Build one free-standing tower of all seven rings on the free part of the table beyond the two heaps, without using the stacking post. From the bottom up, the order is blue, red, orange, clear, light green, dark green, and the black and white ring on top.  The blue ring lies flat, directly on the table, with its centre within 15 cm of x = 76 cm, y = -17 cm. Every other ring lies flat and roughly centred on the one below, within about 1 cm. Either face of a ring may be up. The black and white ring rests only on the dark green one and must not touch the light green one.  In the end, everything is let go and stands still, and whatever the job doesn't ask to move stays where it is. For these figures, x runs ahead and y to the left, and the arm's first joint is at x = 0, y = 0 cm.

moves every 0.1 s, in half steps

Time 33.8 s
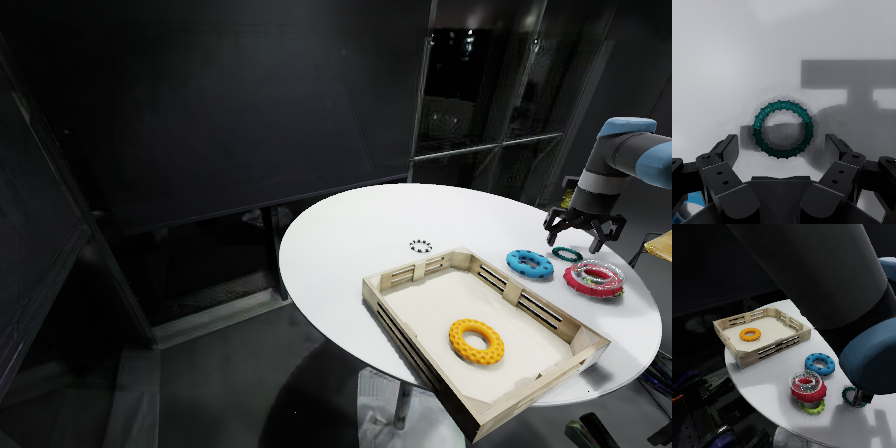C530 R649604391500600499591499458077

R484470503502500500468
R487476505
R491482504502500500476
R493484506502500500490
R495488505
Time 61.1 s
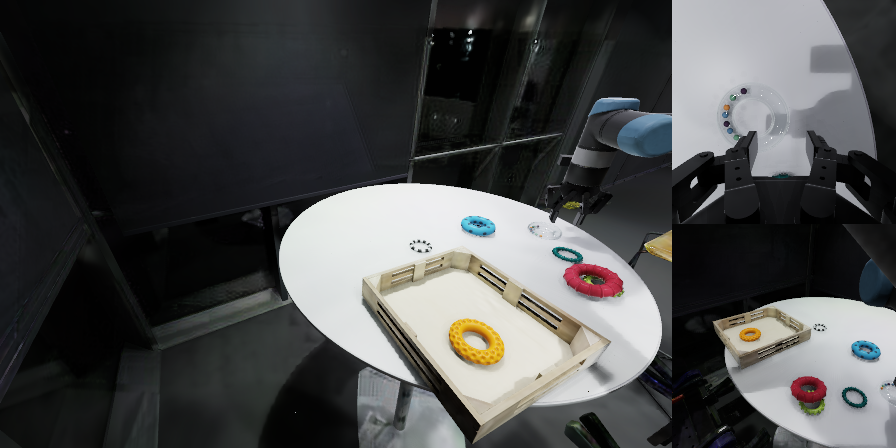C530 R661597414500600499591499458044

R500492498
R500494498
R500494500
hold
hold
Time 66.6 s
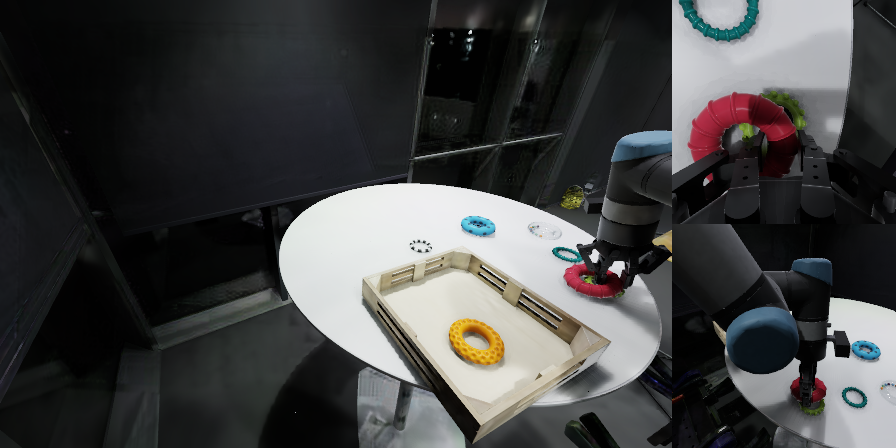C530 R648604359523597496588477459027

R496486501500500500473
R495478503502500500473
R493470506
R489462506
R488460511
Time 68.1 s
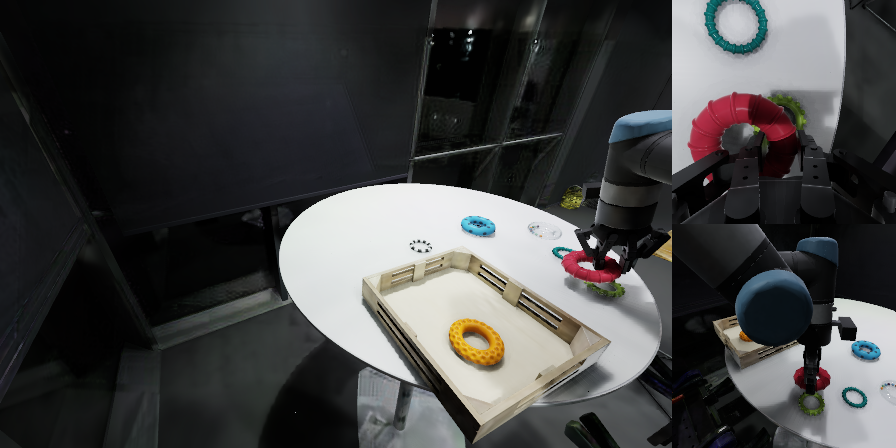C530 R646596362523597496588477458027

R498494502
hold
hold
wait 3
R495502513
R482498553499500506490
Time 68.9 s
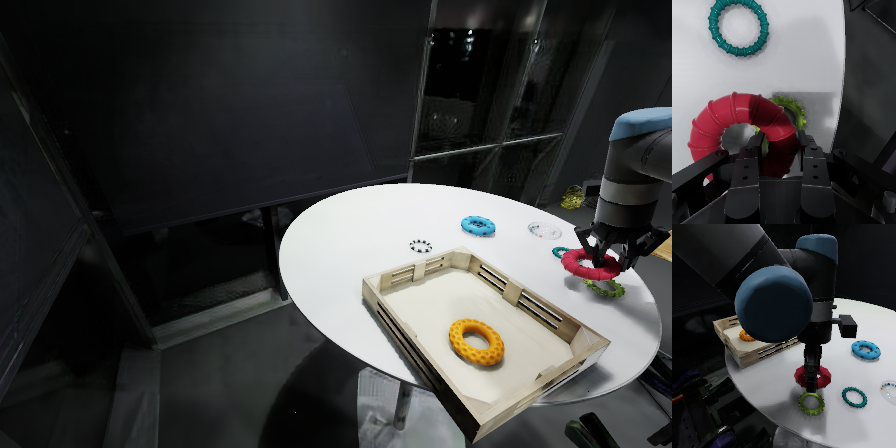C530 R646595363524597497588477458027

R461494608500500512490
R435490669502500520490
R411488719503500526490
R389488750504500530490
R409494699503500524490
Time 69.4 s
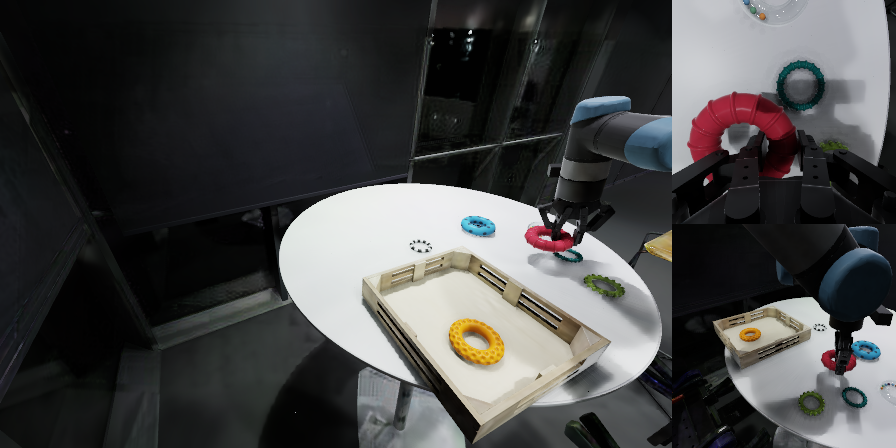C530 R636593388514599499590487458027

R400496699503500524490
R400500684501500522490
R403504669501500522490
R416506638500500518490
R442506592500500512490
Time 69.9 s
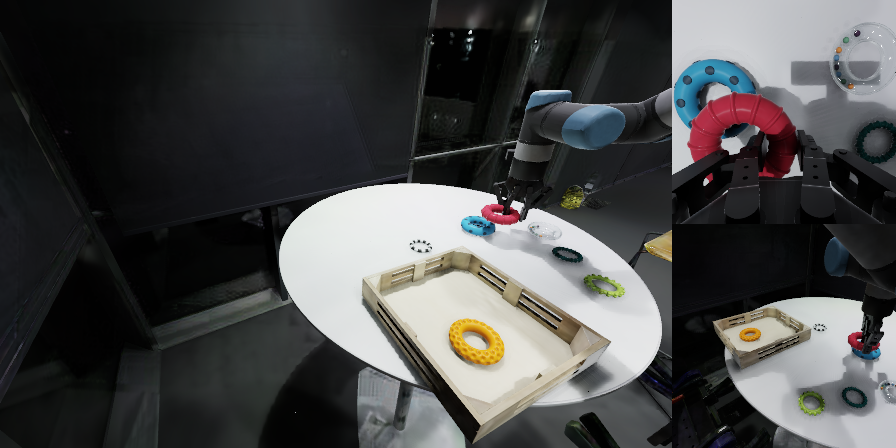C530 R622592415503600500591498458027

R464508554500500508490
R479508527
R490508512
R495508505
R496508501
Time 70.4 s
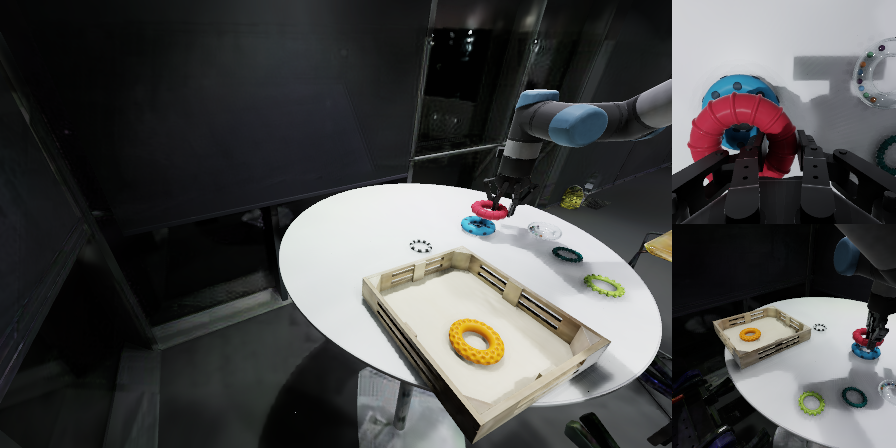C530 R619592420500600500591500458027

R498506500
R498506498
hold
hold
hold
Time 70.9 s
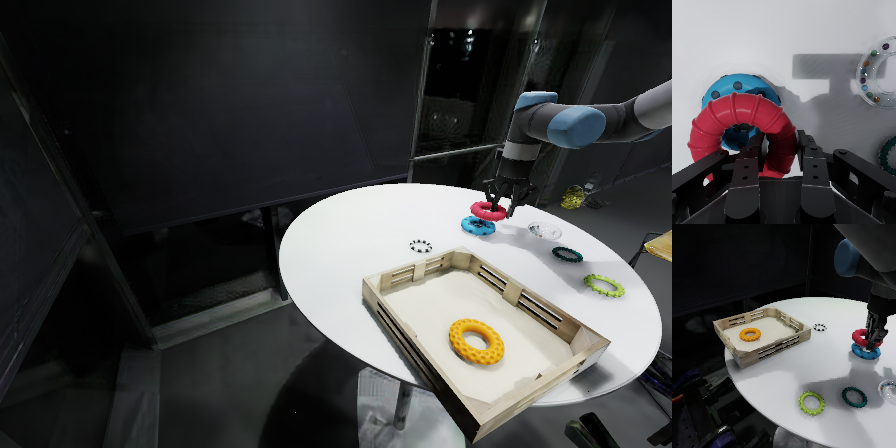C530 R618593420500600500591500458027

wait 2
R497502507
R495504513
R492512522
R490516529
R489524527
R491530524
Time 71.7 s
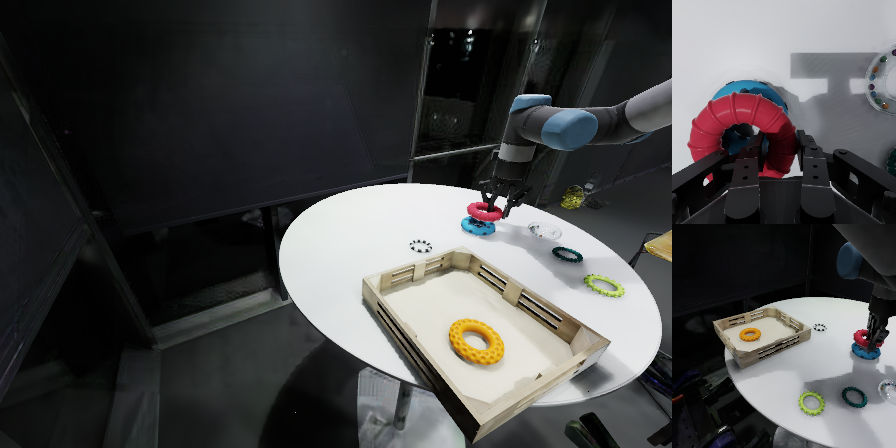C530 R617595423500600500591500458027

R493532518
R496530511
R498524509
R499520504
R501514504
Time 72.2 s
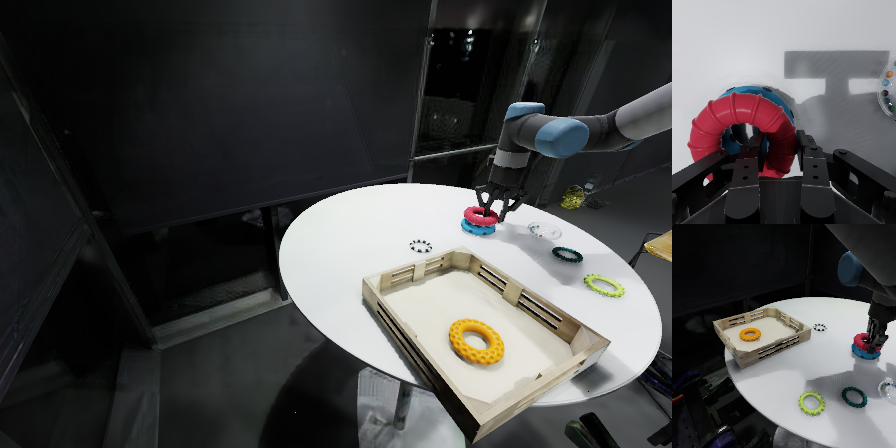C530 R616599424500600500591500458027

R501510504
R500506502
R500504502
hold
R500502500
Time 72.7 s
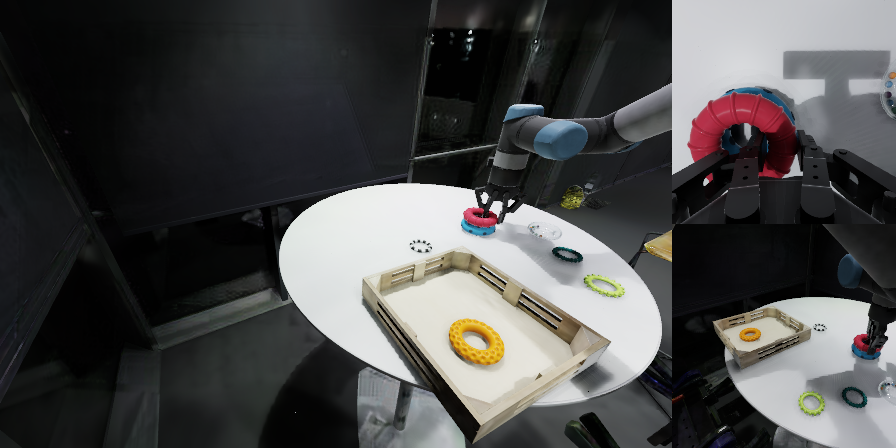C530 R616600425500600500591500458027

R500502500500500500514
R500502500500500500508
R500500500500500500516
R500498500500500500516
R500490500500500500516
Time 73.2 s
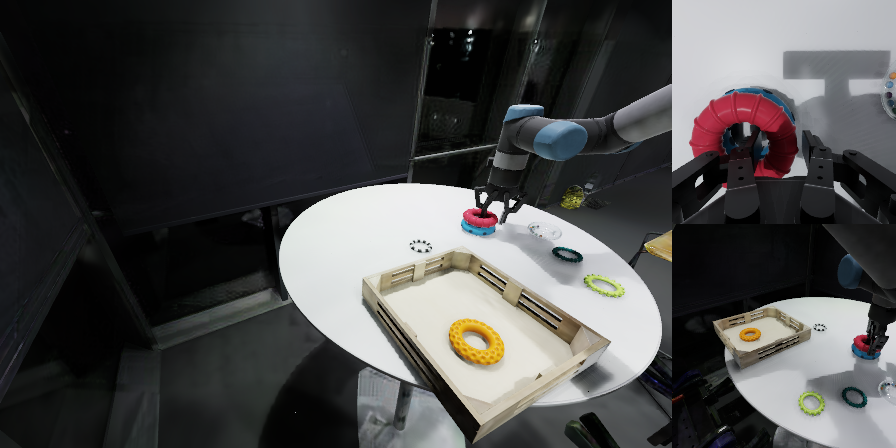C530 R616600425500600500591500458038

R500482500500500500505
R500470500
R500458502
R500450500
R500446498
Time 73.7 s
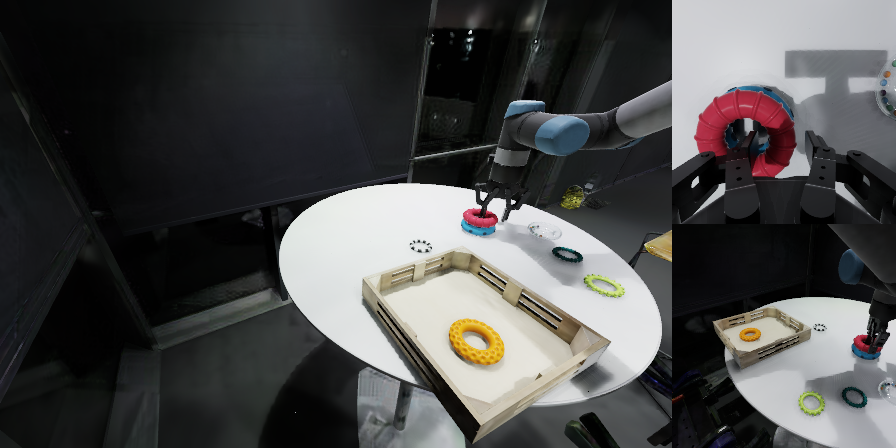C530 R616597424500600499591500458043

R496446493
R494448489
R493454487
R493462487
R494472489
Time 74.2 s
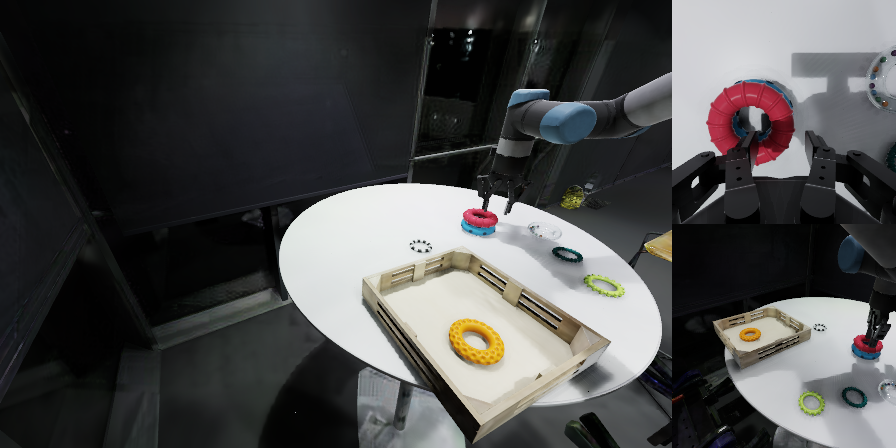C530 R616591423500600499591500458043

R496478491
R496484493
R499488494
R499490496
R500492498
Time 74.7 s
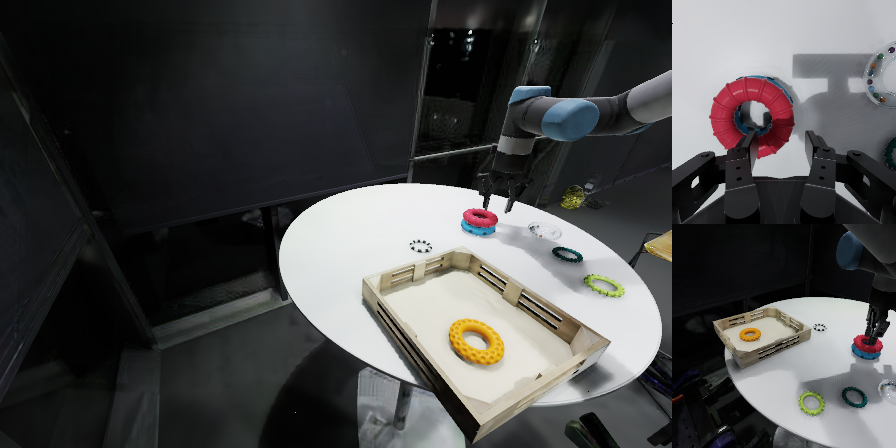C530 R615590422500600500591500458043

R500492498
R500494498
hold
hold
hold
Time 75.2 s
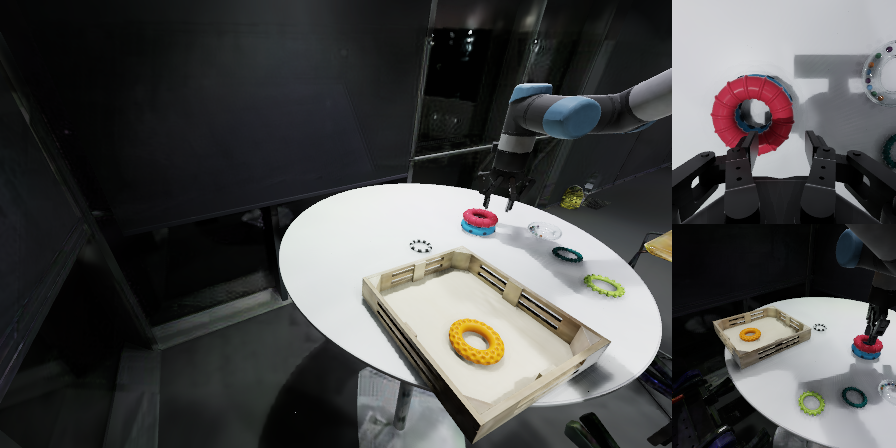C530 R615589422500600500591500458043

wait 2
R485502489
R447502454
R395502399
R342502331
R362502349
R336504293
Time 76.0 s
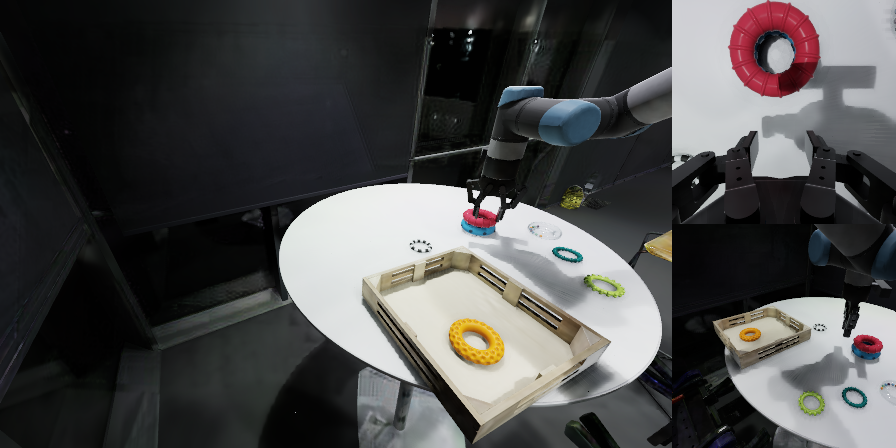C530 R600589406500600499591500458043

R381504339
R362508282
R357512227
R386510268
R392516228
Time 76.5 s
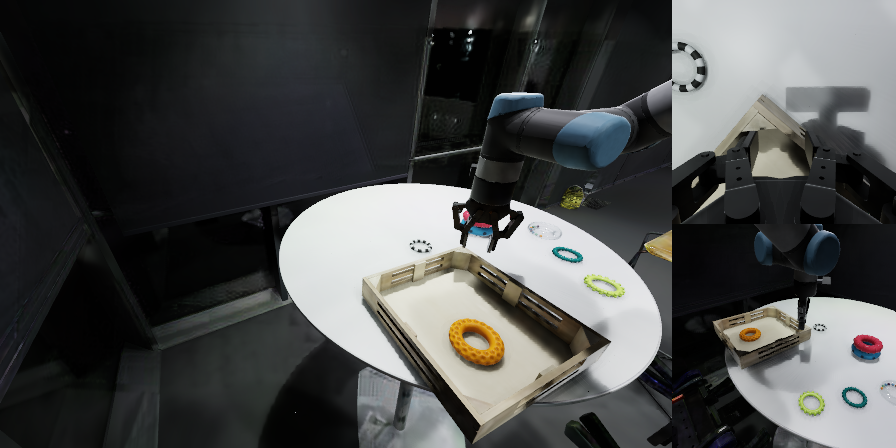C530 R579590373500600499591500458043

R429512298
R437516268
R454520258
R466520260
R479518300
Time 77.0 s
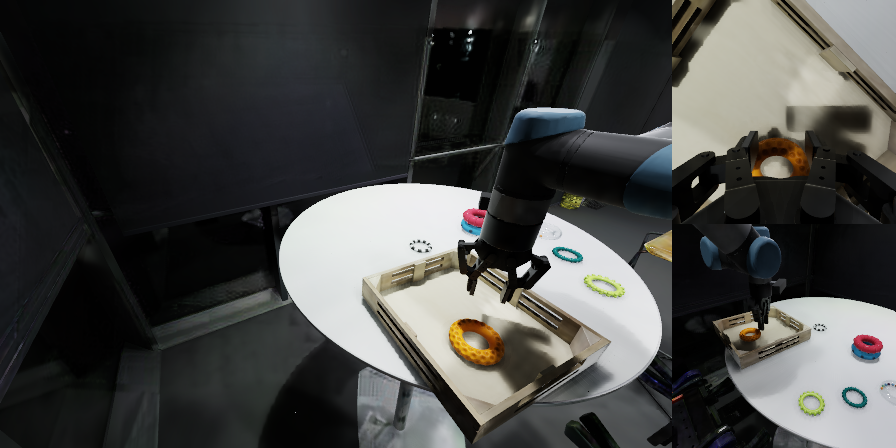C530 R569593337500600500591500458043

R489514361
R495508417
R499504457
R500502482
R500500492
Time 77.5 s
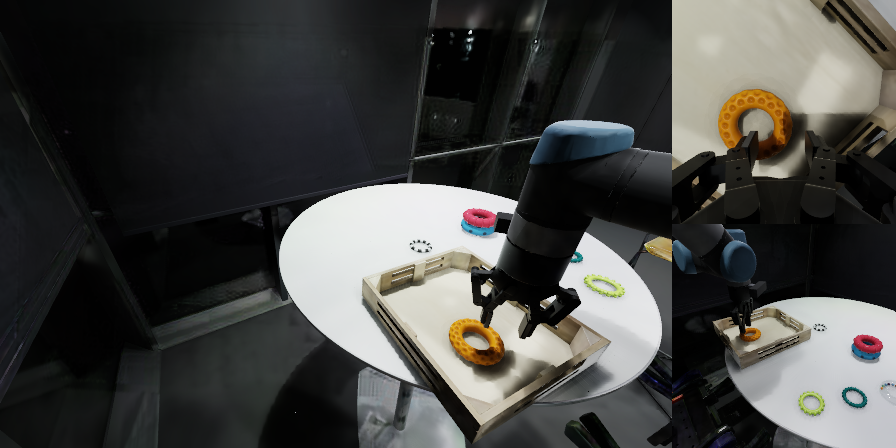C530 R569594324500600500591500458043

hold
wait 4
R500508502
R500516502
R500528502
R500538502
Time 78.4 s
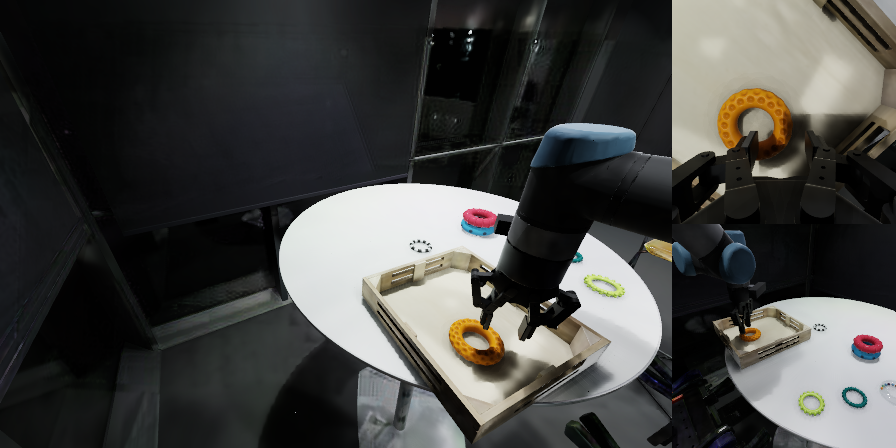C530 R568595324500600500591501458043

R500544502
R502548502
R502550500500500498494
R502550500500500498494
R502546500500500498492
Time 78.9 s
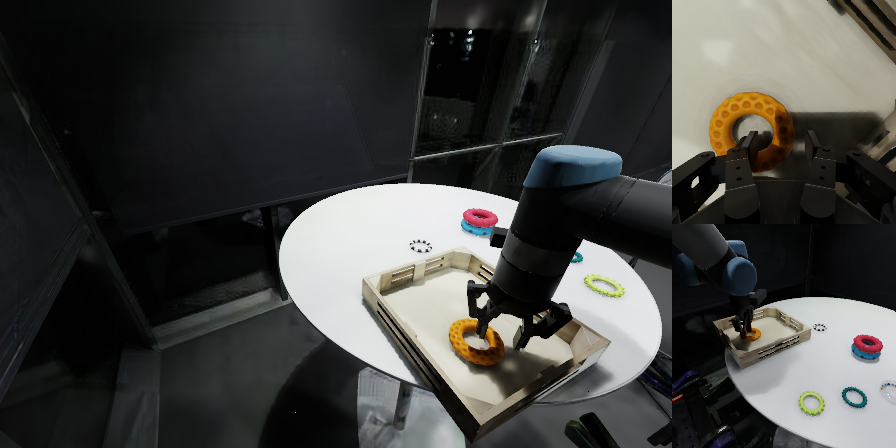C530 R568602324500600500591500458041

R502542500
R502534498498500500494
R502528498
R502520498
R502514500
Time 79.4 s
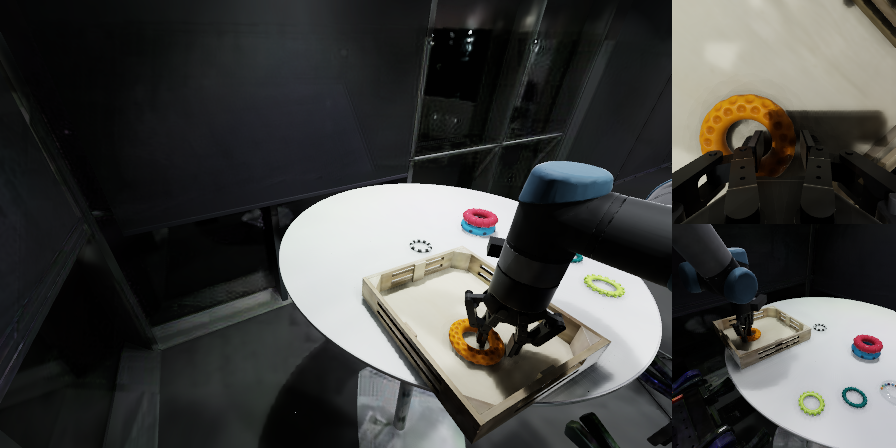C530 R568606324500600500591500458034

R502510500498500498495
R502508500
R502504500500500498493
hold
R500498502500500500493
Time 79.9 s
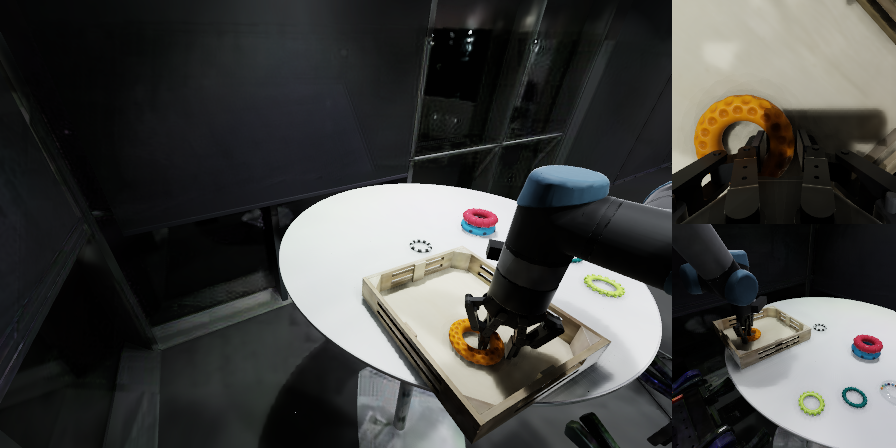C530 R569607324500600500591500458029

R498496502500500500494
R498494500500500500492
R498494500500500500493
R498492500500500500491
R498492500500500502492
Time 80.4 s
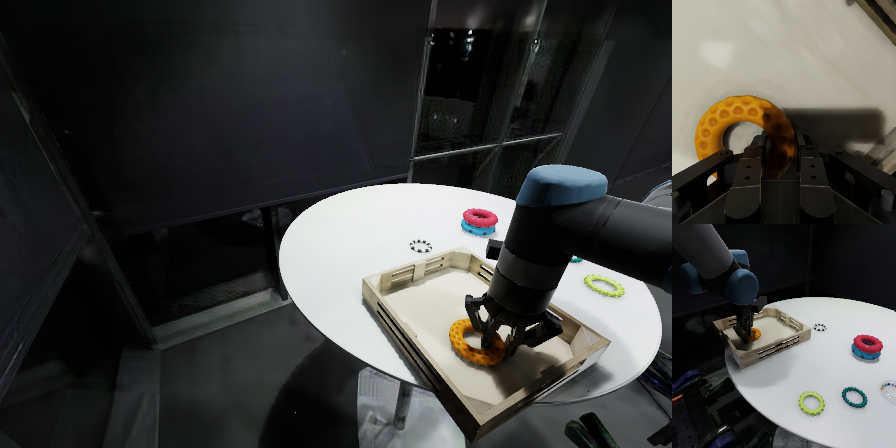C530 R569607324501600499591499458021

R498492500502500502478
R498490500502500502480
R498484500502500502482
R500478500500500500484
R500470500500500500486
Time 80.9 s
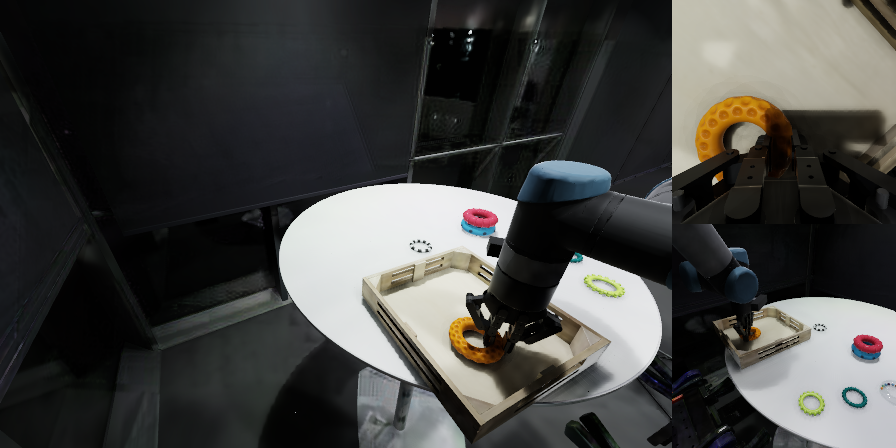C530 R569605324500600500591500458015

R500464500500500500485
R500458500500500500485
R500456500
R500454502
R501454504
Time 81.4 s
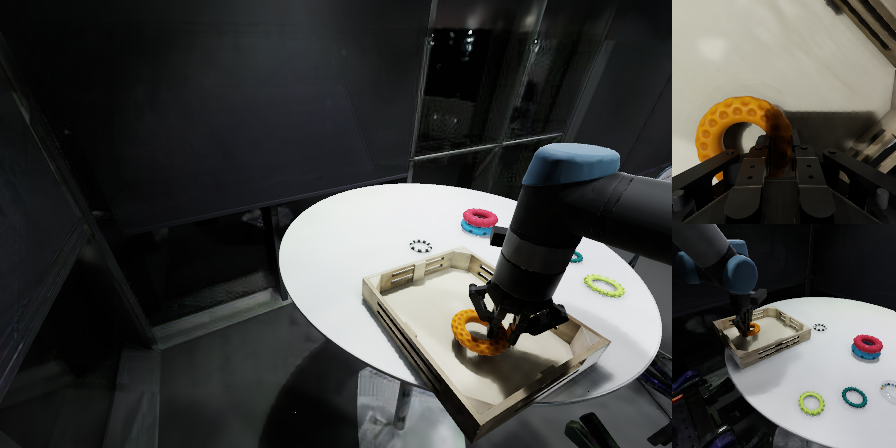C530 R569600324501600499591499458015

R504456509
R505458515
R506464517
R506470517
R505478513
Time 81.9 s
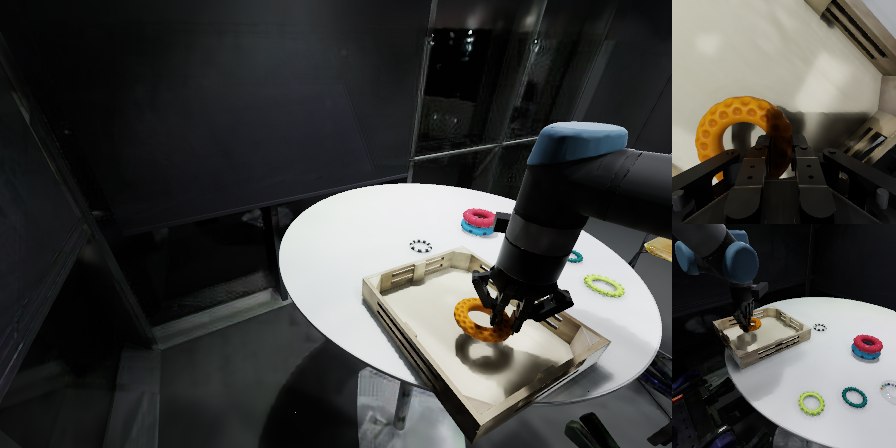C530 R569594325501600499591499458015

R504484509
R503488505
R501492504
R501494504
R500496502
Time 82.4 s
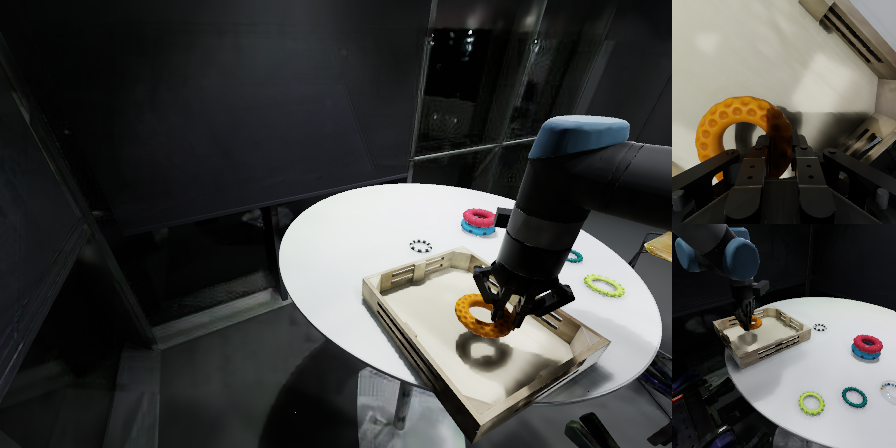C530 R570593326500600499591499458015

R500496502
R500496502
hold
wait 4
R499500515
R502494559
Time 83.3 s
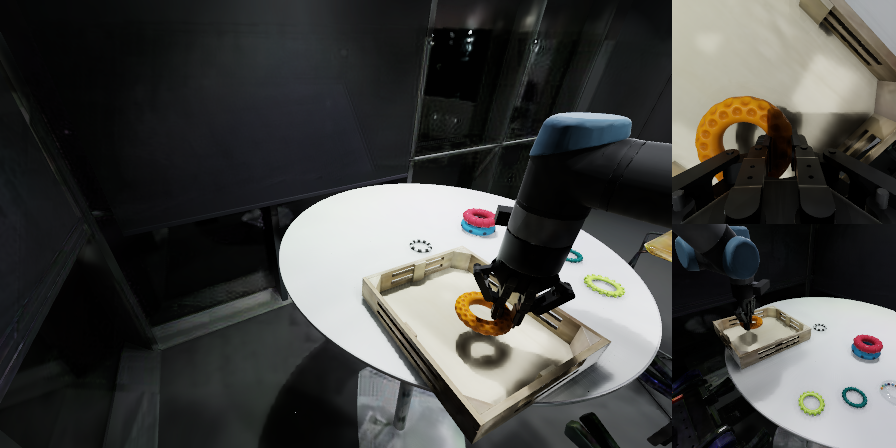C530 R570592327500600500591500458015

R510488625
R526482701
R553476771
R550482729
R582482765
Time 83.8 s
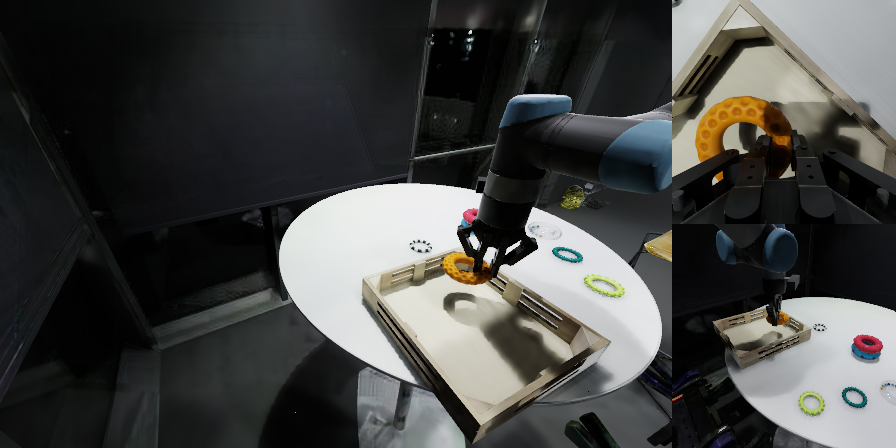C530 R574589356500600500591500458015

R569490694
R604488732
R642490758
R622494712
R651494726
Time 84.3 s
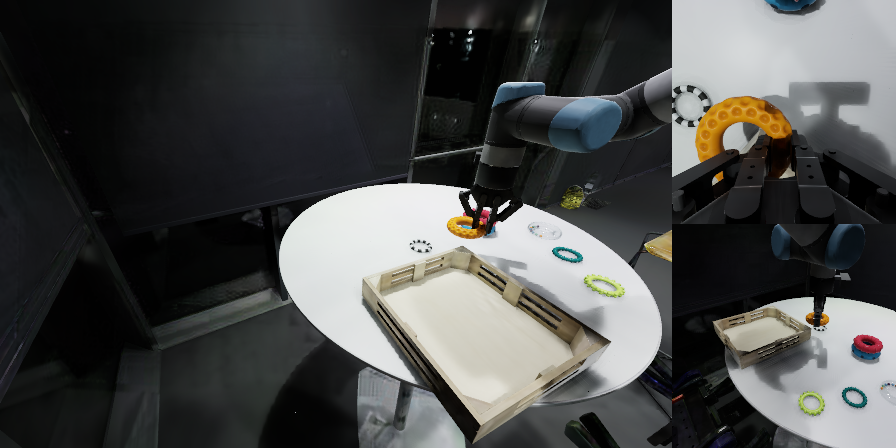C530 R589586391500600500591500458015

R665498713
R634500662
R635502646
R608504608
R577506574
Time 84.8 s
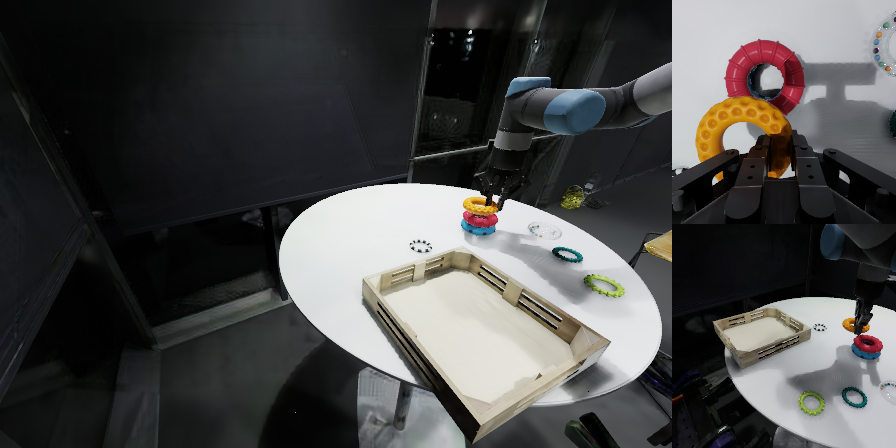C530 R609585416500600500591500458015

R548506545
R525508523
R512508510
R505508503
R502508500
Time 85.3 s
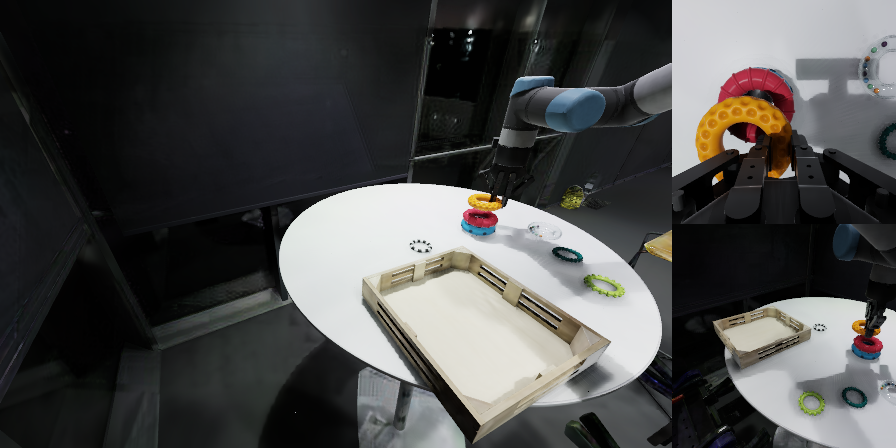C530 R614585420500600500591500458015

R502508500
R500506500
hold
hold
hold
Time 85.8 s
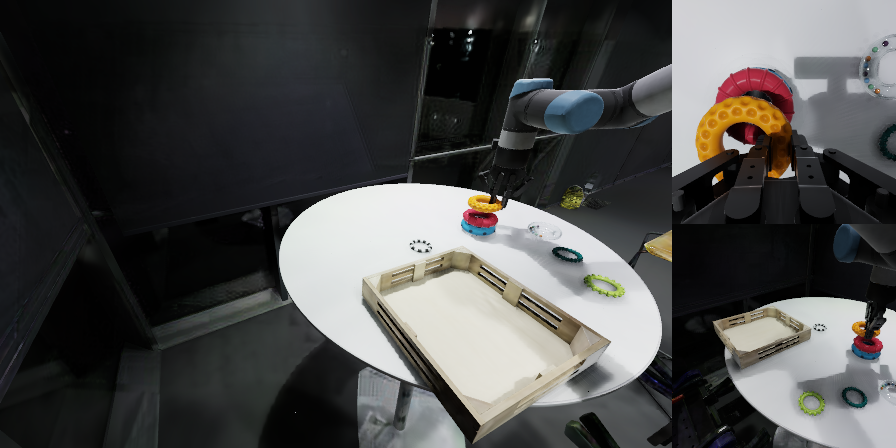C530 R614586420500600499591500458015

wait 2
R501500504
R504502507
R507506515
R510510520
R513516524
R513520524
R512524520
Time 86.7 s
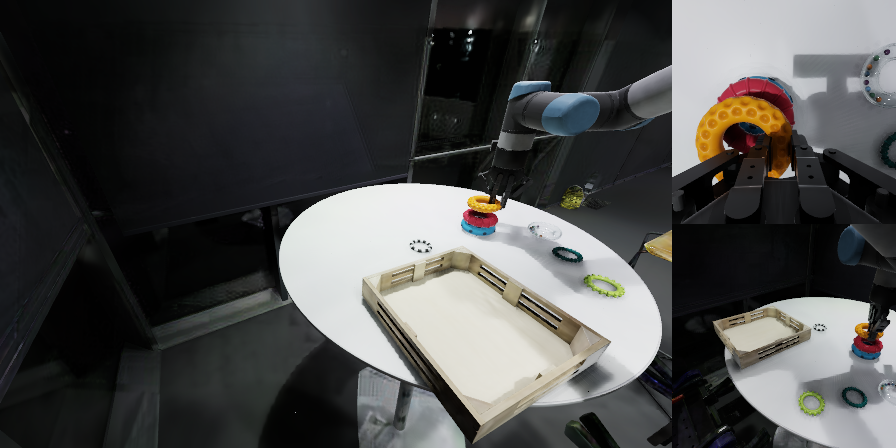C530 R615588423500600499591499458015

R510528516
R506528511
R504528507
R503524505
R503520504
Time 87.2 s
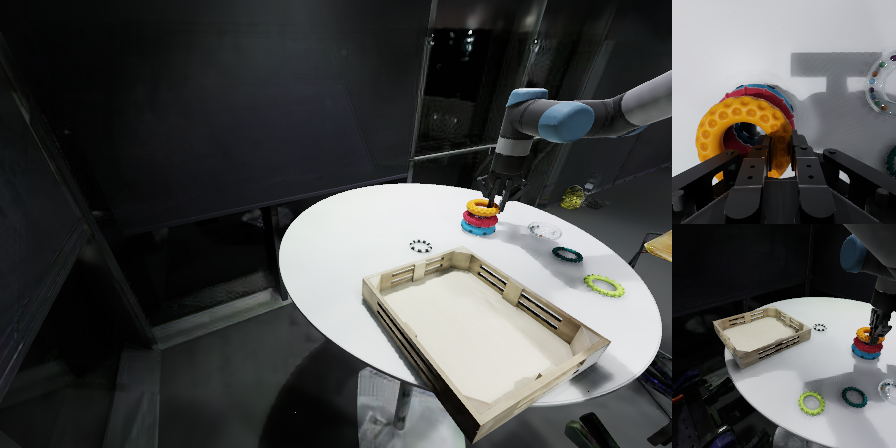C530 R616592425500600499591500458015

R502516502
R502512500
R502510498
R502508498
R502506498
